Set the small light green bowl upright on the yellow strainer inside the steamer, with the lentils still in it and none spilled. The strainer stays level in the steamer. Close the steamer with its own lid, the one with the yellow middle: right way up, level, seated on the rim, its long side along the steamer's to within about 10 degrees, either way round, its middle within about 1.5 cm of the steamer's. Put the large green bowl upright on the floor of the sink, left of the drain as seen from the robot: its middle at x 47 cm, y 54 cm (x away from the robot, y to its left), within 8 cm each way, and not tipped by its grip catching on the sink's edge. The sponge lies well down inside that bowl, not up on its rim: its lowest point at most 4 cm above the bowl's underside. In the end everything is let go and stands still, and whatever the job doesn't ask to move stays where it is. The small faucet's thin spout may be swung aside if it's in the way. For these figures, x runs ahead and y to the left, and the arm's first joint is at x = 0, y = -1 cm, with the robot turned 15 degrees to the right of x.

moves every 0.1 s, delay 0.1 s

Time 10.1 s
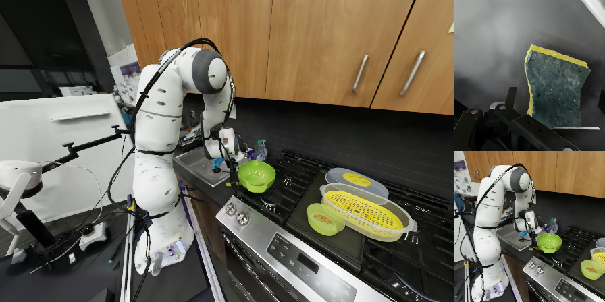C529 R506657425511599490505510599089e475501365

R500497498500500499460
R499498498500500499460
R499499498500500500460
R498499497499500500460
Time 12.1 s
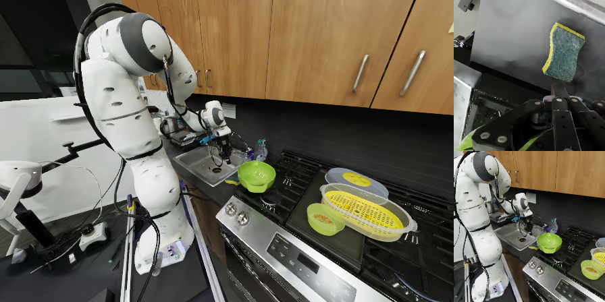C529 R498621425520595477540513591000e442490351

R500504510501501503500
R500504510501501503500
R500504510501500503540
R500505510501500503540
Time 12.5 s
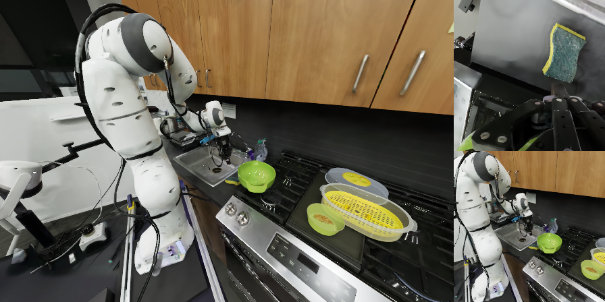C529 R498621425520595477541513590001e442490351

R504517510505503505540
R508529509508506507540
R514545508512509509540
R518558506514512511540
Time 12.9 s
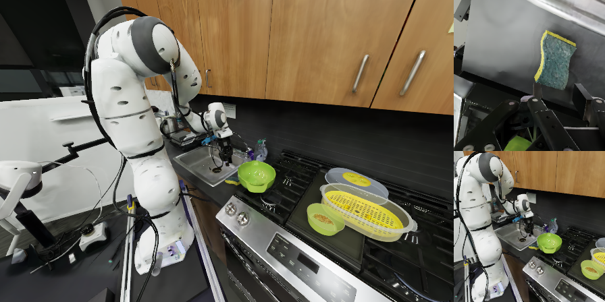C529 R499626429516597482543509590047e448491354

R516563503512511510535
R512564500510509509522
R506558498506506505509
R502552497503502502500
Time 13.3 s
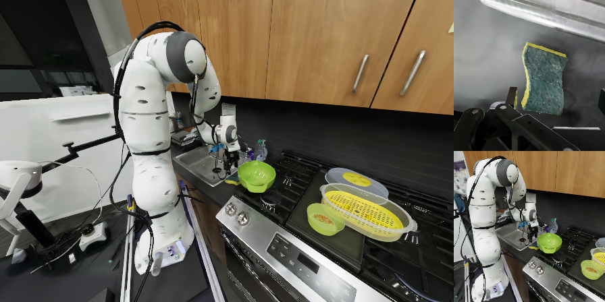C529 R504641430505600493551503586088e462494359

R500543498
R500537500
R500523501
R501511502
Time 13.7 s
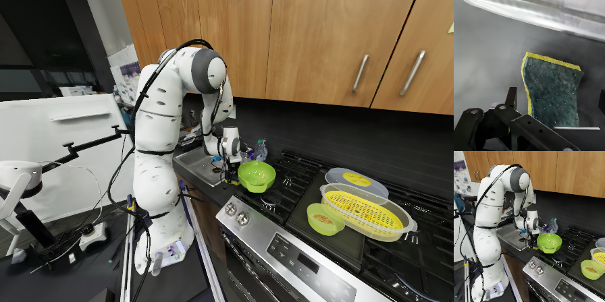C529 R504657429501600496554503584088e475501365

R501502501
R502497501499498497500
R502496499499498497500
R501497498499499497500
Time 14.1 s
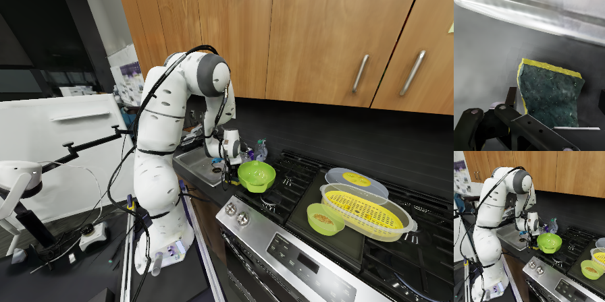C529 R504660430500600496554503584088e477503367

R501497497
R500497497
R501496498
R501496498
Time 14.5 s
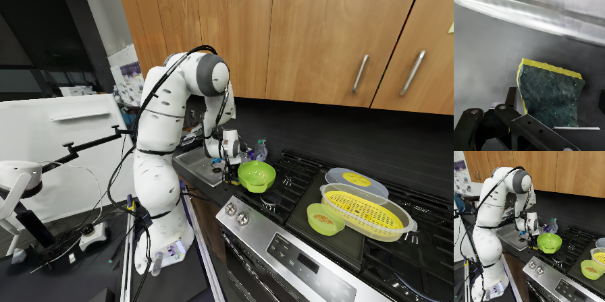C529 R504660430502600495553503585088e476503368

R500496497
R499498497
R498499496
R498500497
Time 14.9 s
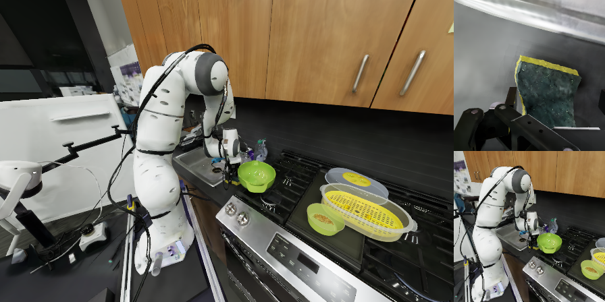C529 R505659430503600496553502585088e475503368

R499500498
R499500499
hold
hold
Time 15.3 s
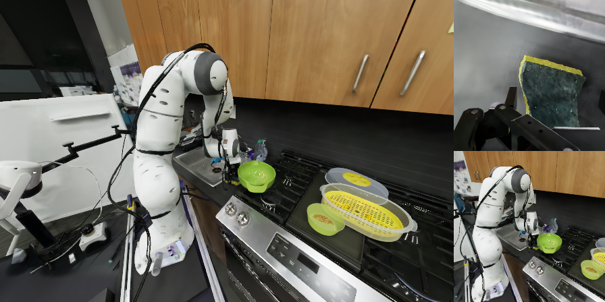C529 R505659429503600495553502585088e475502368

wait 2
R500500500500500500460
R500500500500500500460
R500500500500500500460
R500500500500500500460
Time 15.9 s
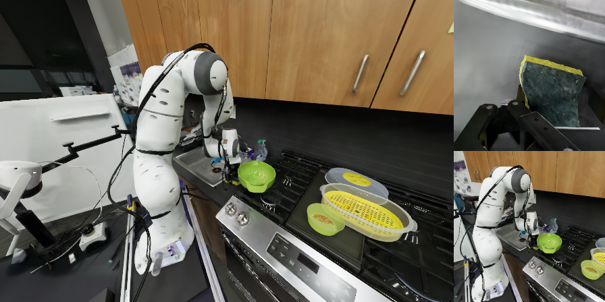C529 R505659429503600495553502585071e475502368

R500499500500500500460
R500499500500500500460
R500499500500500500460
R500499500500500500460
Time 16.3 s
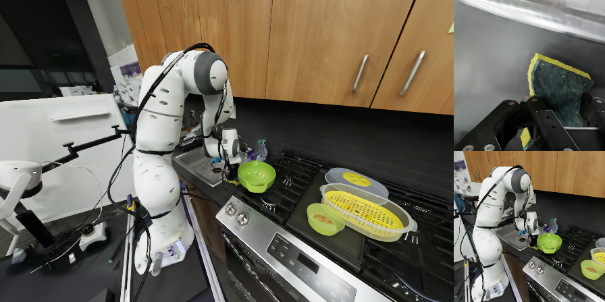C529 R505659429503600495553502585040e475502367

R499490501500500500460
R498480502499501499490
R493458507498504497490
R489440511496506495490
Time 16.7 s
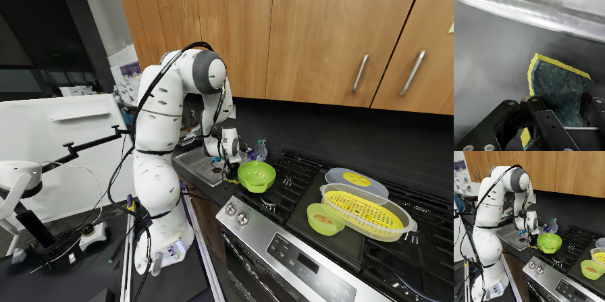C529 R505658430504600495553502585040e474502367

R488422512496509494490
R489412511497512493490
R495406506499516494490
R500406502500519495490
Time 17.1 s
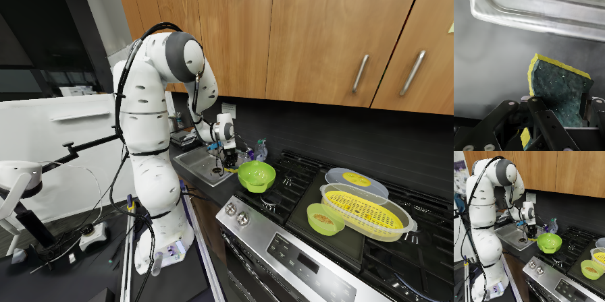C529 R502636433509599490562502578040e457494359

R512411488503524498490
R522417478505527500490
R537439461506528503490
R549459447506528505490
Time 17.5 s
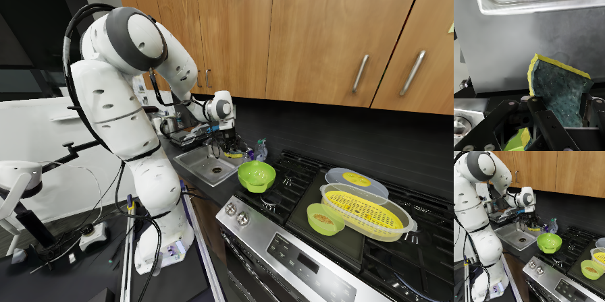C529 R505608428511599489579498561040e439489347

R555487440505525506490
R556508437504521506490
R549524443503514506490
R544531450503509505490
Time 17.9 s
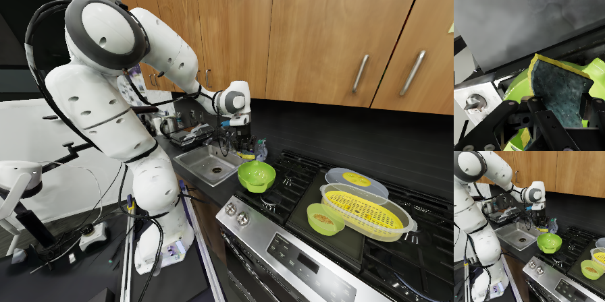C529 R522601408506599490593498536040e435489341

R534529466502505503490
R528526478502502502490
R520517491
R514511498
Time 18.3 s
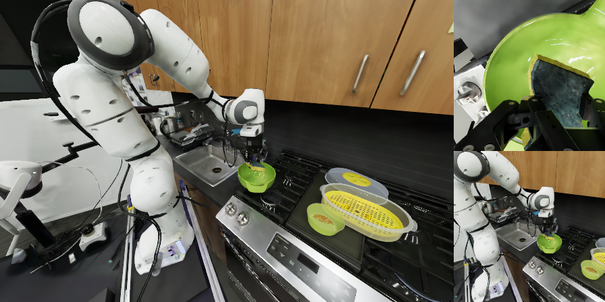C529 R530608395502600492596500527040e439489342

R511506502500497501490
R510504503500497501490
R510504503500497501490
R510504503500497501490
R510504503
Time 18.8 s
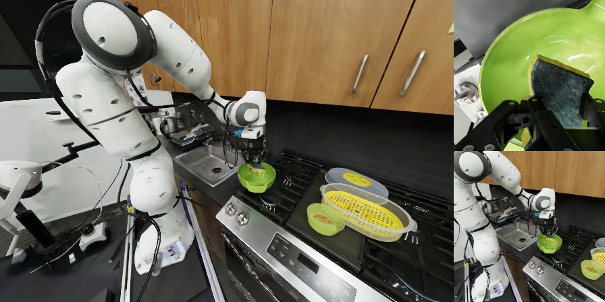C529 R531610395502600492596500527040e441489342

R509503502
R507502502
R503501501
R501499501
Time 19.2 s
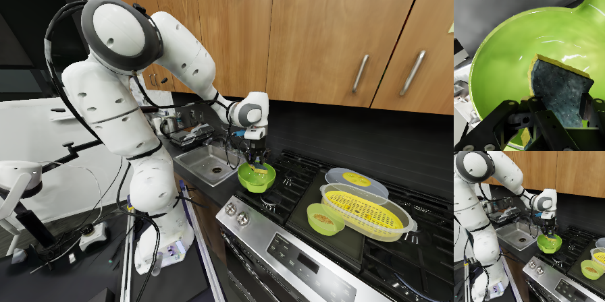C529 R534611395501600492596501529040e443489343

R498498500
R498498499
R497498499
R497498499
R497498499
R497498499
R497498499
R497498499
R496509498500498499490
R496521498500497499490
R495536497500495498490
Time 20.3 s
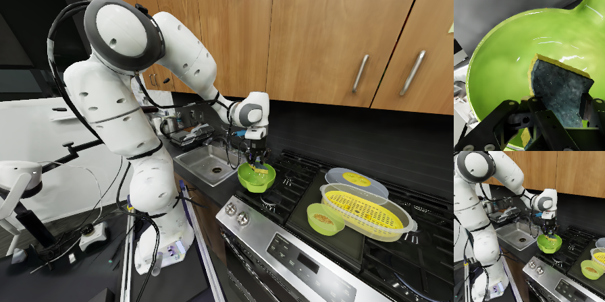C529 R534611396502600492595501530040e444489344

R495547497500493498490
R496549498500493499490
R497546500500494500490
R500533501500497500490
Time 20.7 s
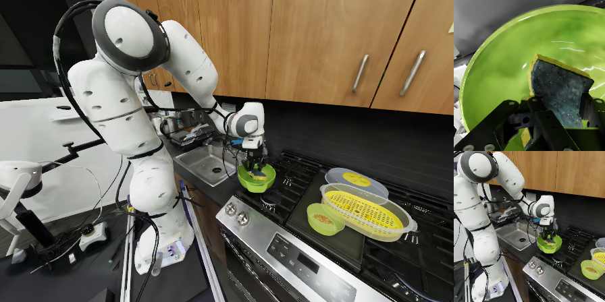C529 R532622394505600492593498536040e447489345

R502520502
R503511503
R503506502
R503505502
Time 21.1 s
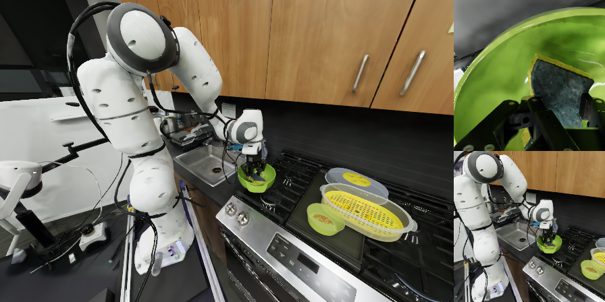C529 R531627394505599491592498539040e451490346

R503505502
R502505502
R502505501
R501504501
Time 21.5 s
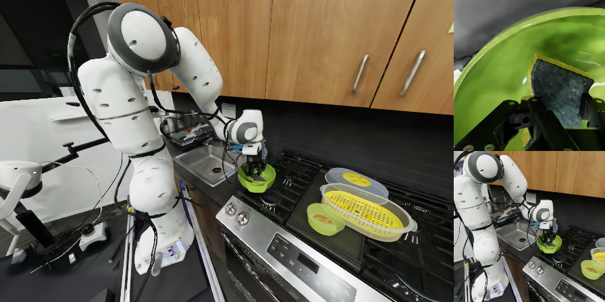C529 R532627394506599492592498539040e451490346

R501502501
hold
R501499501
R501498501
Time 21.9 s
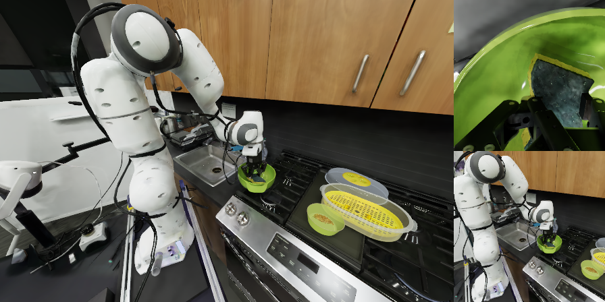C529 R532629394505600492593498538040e452490347

hold
hold
hold
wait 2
R499500499500500501526
